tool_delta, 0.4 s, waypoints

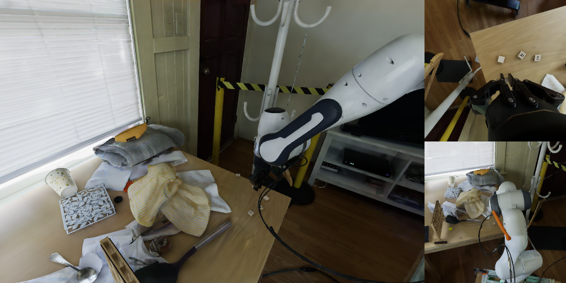R 220 598 638, 0 100 0, -72 0 -69, 18. Camera 642, 3 52 85, 100 -5 0

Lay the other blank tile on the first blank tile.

R540496493501498522482
